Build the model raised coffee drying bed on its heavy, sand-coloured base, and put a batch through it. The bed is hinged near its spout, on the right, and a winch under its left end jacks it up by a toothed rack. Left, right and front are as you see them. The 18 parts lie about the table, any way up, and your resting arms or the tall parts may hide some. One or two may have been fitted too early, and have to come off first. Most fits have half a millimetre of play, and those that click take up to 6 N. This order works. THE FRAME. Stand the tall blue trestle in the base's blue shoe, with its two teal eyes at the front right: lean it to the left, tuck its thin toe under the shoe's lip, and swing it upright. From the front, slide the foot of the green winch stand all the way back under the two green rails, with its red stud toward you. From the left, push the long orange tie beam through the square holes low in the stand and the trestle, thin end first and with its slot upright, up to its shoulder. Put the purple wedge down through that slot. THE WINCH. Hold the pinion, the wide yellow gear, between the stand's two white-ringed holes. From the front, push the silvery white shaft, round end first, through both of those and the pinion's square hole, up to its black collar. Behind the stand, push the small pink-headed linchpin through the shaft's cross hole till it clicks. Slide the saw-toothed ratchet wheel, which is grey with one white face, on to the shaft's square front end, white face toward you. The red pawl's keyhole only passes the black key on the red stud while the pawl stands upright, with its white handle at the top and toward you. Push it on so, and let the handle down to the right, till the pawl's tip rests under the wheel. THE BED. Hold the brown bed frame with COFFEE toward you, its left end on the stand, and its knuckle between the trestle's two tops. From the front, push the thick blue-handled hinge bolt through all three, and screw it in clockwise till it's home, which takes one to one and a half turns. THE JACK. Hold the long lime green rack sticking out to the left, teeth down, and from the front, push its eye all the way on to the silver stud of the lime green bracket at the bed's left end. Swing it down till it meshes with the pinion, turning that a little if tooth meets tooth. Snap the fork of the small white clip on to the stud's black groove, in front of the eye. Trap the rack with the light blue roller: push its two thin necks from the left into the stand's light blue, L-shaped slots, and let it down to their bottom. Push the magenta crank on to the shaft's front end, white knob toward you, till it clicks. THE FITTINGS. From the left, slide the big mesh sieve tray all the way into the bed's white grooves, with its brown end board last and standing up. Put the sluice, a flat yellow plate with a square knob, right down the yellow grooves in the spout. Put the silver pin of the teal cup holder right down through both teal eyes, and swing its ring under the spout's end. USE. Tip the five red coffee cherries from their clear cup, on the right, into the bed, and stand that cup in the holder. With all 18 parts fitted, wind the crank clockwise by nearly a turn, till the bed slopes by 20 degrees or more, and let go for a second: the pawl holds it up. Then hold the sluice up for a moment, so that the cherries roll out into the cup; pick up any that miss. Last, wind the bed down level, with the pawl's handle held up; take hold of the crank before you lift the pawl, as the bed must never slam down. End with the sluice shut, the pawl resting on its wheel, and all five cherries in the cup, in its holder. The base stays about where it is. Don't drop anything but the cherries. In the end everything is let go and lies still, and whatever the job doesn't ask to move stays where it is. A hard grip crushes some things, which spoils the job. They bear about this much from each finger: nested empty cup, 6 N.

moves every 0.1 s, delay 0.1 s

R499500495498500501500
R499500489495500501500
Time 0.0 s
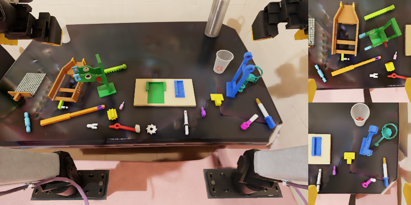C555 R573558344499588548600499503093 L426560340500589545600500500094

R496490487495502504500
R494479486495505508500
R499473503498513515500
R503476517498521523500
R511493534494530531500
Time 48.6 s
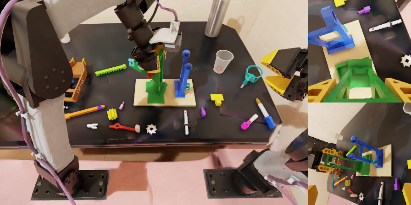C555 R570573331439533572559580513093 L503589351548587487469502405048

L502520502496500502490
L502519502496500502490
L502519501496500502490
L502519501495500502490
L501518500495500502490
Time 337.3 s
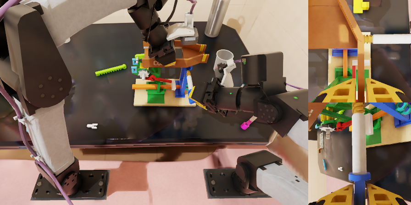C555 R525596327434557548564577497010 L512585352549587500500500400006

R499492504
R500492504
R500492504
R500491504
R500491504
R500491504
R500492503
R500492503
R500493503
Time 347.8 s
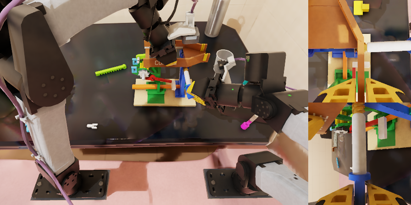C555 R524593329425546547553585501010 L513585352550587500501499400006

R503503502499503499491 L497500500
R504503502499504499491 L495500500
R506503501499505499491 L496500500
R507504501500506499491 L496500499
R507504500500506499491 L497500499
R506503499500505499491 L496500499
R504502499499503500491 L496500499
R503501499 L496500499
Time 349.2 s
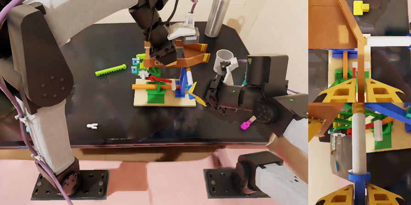C555 R525594329427547550554584499010 L513585352550586500500500400006

R501502499 L497500499
L497500499
L498500499
L498500499
L498500499
L498500499
L498500499
hold
R501501500
R501500500
R501498502
R501497505501501500491
R502497506500501500491
R502497508
R502496508
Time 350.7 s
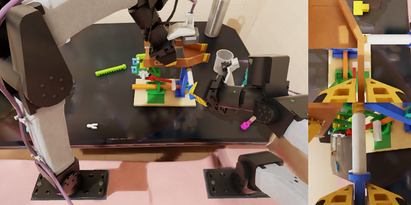C555 R526594329427546551553585499010 L513585352550586500500500400006

R502496508
R502496507
R502496507
R503496507
R503496507
R503496507
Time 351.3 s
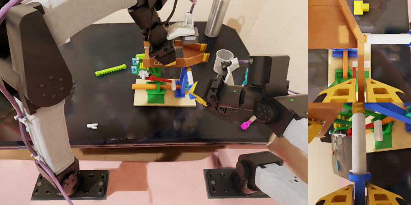C555 R525594329426546550552585499010 L513585352550586500500499400006

R502497507501502498491
R502497507501502498491
R503497507501502498491
R503492510505503498491
R503488514508503498491
R503485516510503498491
R503483517511504498491
R503483517511504498491
R503483517511504498491
R503483517511504498491
R503483517511504498491
R503483517511504498491
R503483517511504498491
R503483517511504498491
R503483517511504498491
R503482517512504498491
R504481517512504498491
R504479516513504498491
R504477516514504498491
R505481516512505498491
R506484517511506497491
R506488518509506496491
R506491519508506496491
R506491518508506496491
R506491518508506496491
R506490518508506496491
R506490518508506496491
R506490518508506496491
R506490518508506496491
R506490518508506496491
R506490518508506496491
R504488515509504497491
R502485512510503497491
R500481510512501498491
R498477507513500499491
R498478507513501499491
R498480508512501498491
R499480509512501499491
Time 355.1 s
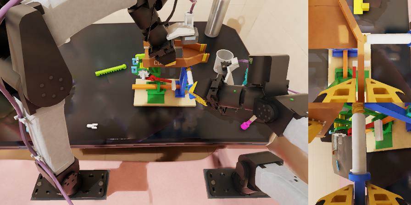C555 R525594329427546550553585499010 L513585352550587500500499400006

R499480508512500499491
R499480508512500500491
R499480508511500500491
R499480508511500500491
R499480508512500500491
R499479508512500500491
R499478508512500500491
R499476507513500500491
R499475507514500500491
R499475507514500500491
R498476507513499500491
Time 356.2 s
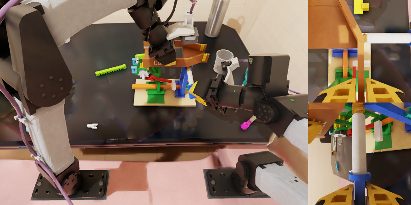C555 R526593330427546551553585499010 L513585352550587500500499400006

R498476506513499500491
R498476506513499500491
R498477506513499500491
R498477506512499501491
R498477506512499501491
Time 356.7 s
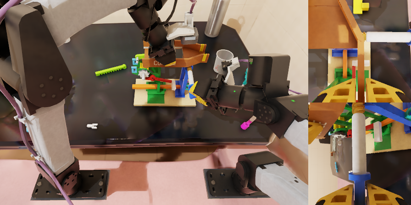C555 R526593329428547552554584499010 L513585352550587500500499400006

R498477506512498501491
R497478506511498502491
R496479506511498502491
R496480507510498502491
R497481507510498502491
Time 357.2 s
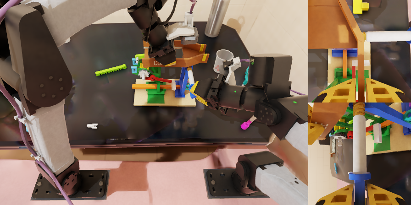C555 R526593329429546553555584500010 L513585352550587500500499400006

R497481507509498502491
R496482506509498502492
R497482506509498501491
R498485508508500501491
R500488510507503502491
R500493509506504501491
R500498508504505501491
R501501510504505501491
R501502512504504501492
R502504513503504501491
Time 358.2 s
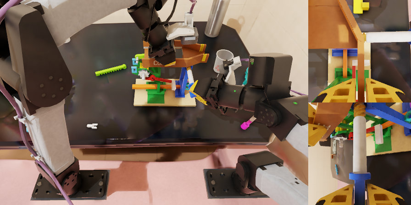C555 R526592330430546554554584499010 L513585352550587500501499400006

R502507514502503500492
R502507514502503500492
R502507513502504500491
R503507513502504500492
R503507512502504500492
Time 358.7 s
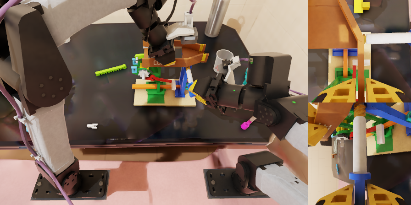C555 R525592330429546554553585499010 L512585352550587500501499400006

R503507512502504500492
R503507512502504500492
R503507512502504500492
R503507512502504500492
R504511511500504499492
R505515509498505498492
R507519507496506497492
R508522505493506497492
R508524505493506496492
R509525504492507496492
R509525504492507496492
R509525504492507496492
R509525504492507496492
R509525504492507496492
R509525504492507496492
R509525504492507496492
R509525504492507496492
R509525504492507496492
R509525504492507496492
R509525504492507496492
R509525504492507496492
R509525504492507496492
R509525504492507496492
R509525504492507496492
R509525504492507496492
R509525504492507496492
R509525504492507496492
R509525504492507496492
R509525504492507496492
R509525504492507496492
R509525504492507496492
R509525504492507496492
R509525504492507496492
R509525504492507496492
R509525504492507496492
R509525504492507496492
R509525504492507496492
R509525504492507496492
R509525504492507496492
R509525504492507496492
R509525504492507496492
R508529499489507497492
R508534493486507498492
R506536488486506498492
R505539483486505498492
R505539484486505498492
R505538486486504497491 L499501501
R505539488485504497491 L499501501
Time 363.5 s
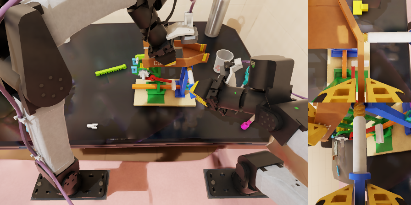C555 R526592329430545556553585498010 L513585351550586499501498400006

R504539489485504497491 L499501501
R504539489485503497492 L499501501
R505539489485503498492 L499501501
R505538489485503498491 L499501501
R504537488484503498492 L499501501
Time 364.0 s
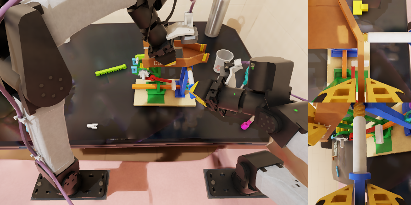C555 R526593329430544557553585500010 L513585351550586499501498400006

R503530490486502498491 L499501501
R503522494490502498492 L499501501
R502511498495501499491 L499501501
R502502502500501499491 L499501501
R502501502 L499501501
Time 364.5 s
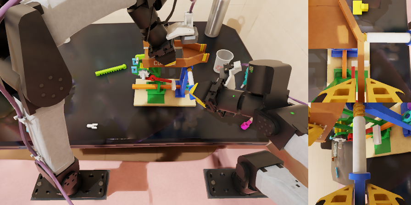C555 R526593329431543558553585500010 L513585351550586499501499400006

R501501502500501499491
R501501502
R501501502
R502501502
R502501502
R502501502
R502501502
R501501502
R501501502
hold
R502500502
hold
R500497502501500501491
R498495502501500503491
R498496502501500504491
R498497503501500505491
R498499504500500506491
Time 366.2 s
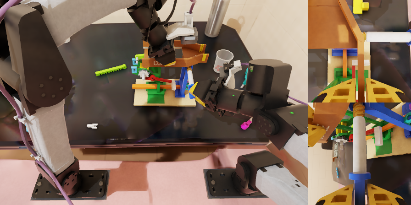C555 R525593330430542558552585500010 L512585352550587500501499400006

R499500504499500507491
R499500503499500507491
R499502501499499507491
R500502500499500507491
R500502501498500507491
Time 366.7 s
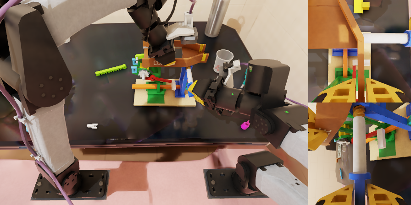C555 R525593331428538558548588501010 L512585352550587500501499400006

R500501501498500507491
R501501501498500507491
R501502500498499507491
R500502500498499507491
R500502500498500507491
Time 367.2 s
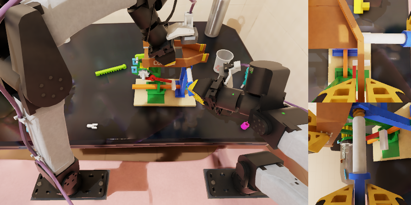C555 R525593332426534558543590501010 L513585352550587500501499400006

R500501500498500507491
R501502499498500506491
R501503500498499506491
R501503500498500505491
R501502500498500505491
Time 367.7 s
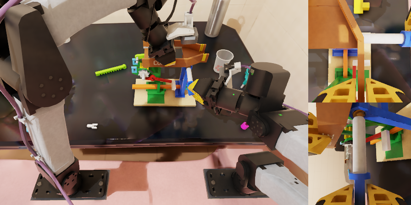C555 R525593333425531558538592501010 L512585352550587500501499400006

R501502500498500504491
R502505500498500504491
R502504500498500503491
R502503500499500503491
R502503500498500503491
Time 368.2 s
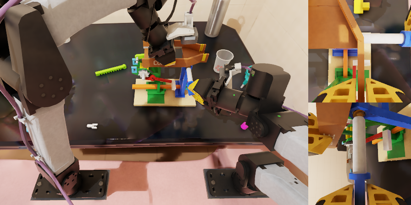C555 R525593333424529558536593501010 L512585352550587500501499400006

R501502500
R501503500
R501503500
R502503500
R502503500
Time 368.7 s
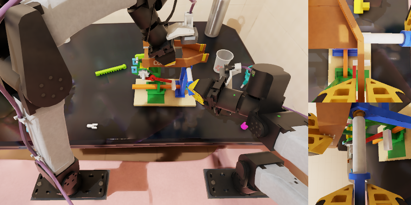C555 R525593333424529558536593501010 L512585352550587500501499400006

R502505500498501500491
R502507500498501498491
R502508500498502497491
R502509500497502495491
R503510501497502494491
R504511502496503492491
R504510502496503491491
R504509502495503490491
R505509504495503489491
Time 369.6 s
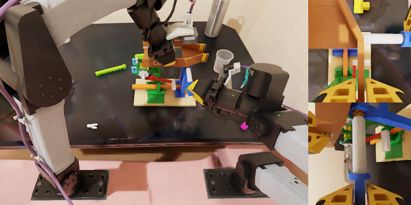C555 R525594333425532558541591502010 L512585352550587500501499400006

R506509506495503488491
R506509507496503488491
R507509509496504487491
R506507510497504488491
R505505511497504489491 L502501499
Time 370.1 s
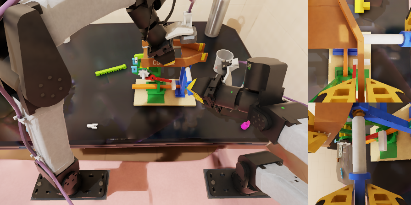C555 R524593333428540557549587502010 L512585352550587500502499400006

R506505511498504492491 L502501499
R507505511499504493491 L502501499
R507505510499504494491 L502501499
R506505509499505495491 L502501499
R506504509499505496491 L502501499
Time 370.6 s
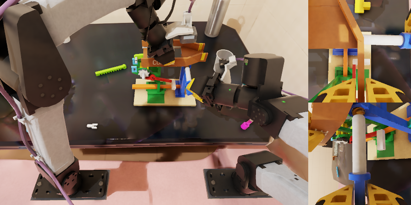C555 R524594333429543555553585501010 L512585352550587500502499400006

R507504510499505496491 L502501499
R507504510499505496491 L502501499
R507504509499505496491 L502501499
R507504509499505496491
R507504509499505496491 L502501499
R507504509499505496491
R507504509499505496491
R507504509499505496491
R507504509499505496491
R507504510499505496491
R507504509499505496491
R505507503496503496491
R503510496493501496491
R502507495493500496491
R500503494495499497491
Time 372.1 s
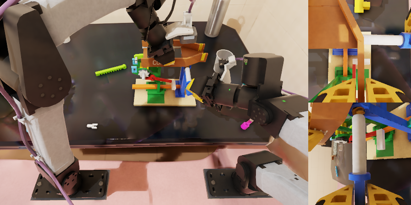C555 R524594333429545554554584501010 L512585352549587500501499400006

R501503495495500498491
R501504496496500498491
R502504499496501498491
R503503503497502497491
R503502502497502498491
R503501502498502498491
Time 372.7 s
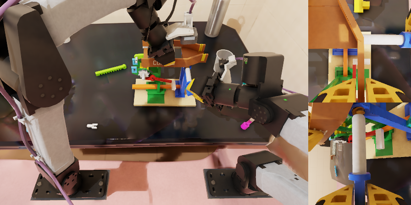C555 R524594333429545554554584500010 L512585352549587500501500400006

R503501502498502498491
R503501502498501498491
R503501502498502498491
R502501501498501498491
R502501501498501498491
R503501502498501498491
R501498502499500501491 L502500501
R498495501499499503491 L504500501500499500495
R499495501499499506491 L505500501
R499495501500499508491 L507501500
R499495501500499510491 L507501500
R498496501501499510491 L506500500
R497498500500498510491 L503501501
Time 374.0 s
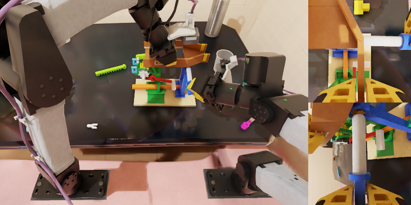C555 R525594334429543556551586498010 L514585351550587500500500400006

R495498496499497511491 L499501502
R496498495499496511491 L498500502
R496498495499496511491 L497500502499499501495
R496498494499496511491 L495500502
R496498494499496511491 L493500502
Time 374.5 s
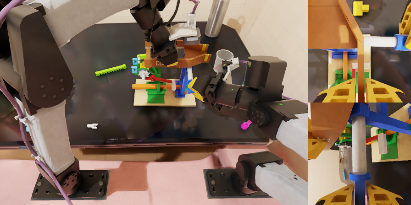C555 R525594335426536557543590499010 L514585351550587500500500400006

R496498494499496510491 L494500502
R496498494499496510491 L494500502
R496498494499496509491 L494500502
R497498494499496509491 L494500502
R497498495499496509491 L494500502
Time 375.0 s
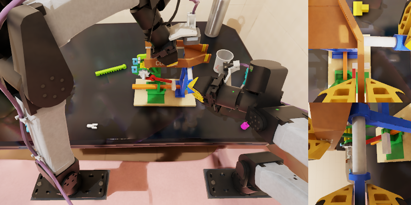C555 R525593335424530557536593499010 L514585351550587500500500400006

R497498495499496509491 L494500503
R497498495499496508491 L495499503
R498498495499496508491 L496499503
R498499495499496507491 L496499502
R498499495499496507491 L497500502
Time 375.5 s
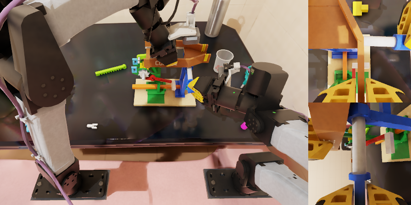C555 R525593335421525556530596499010 L514585351550586499500499400006

R498499495500497507491 L497500502
R499499495500497507491 L498499501
R499499495500497507491 L498499501
R499498495499496507491 L498499501
R499499495499497506491 L498499501
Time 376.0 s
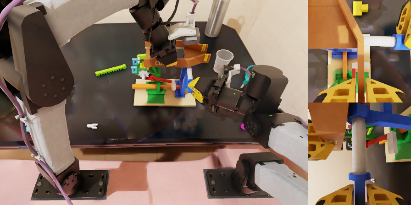C555 R525593335420520556524597500010 L514585351550586499499499400006

R499500495499497505491 L498499501
R499500495499497505491 L498500501
R499500495499497504491 L498500501
R500502494499497504491 L498499501
R500503494498497504491
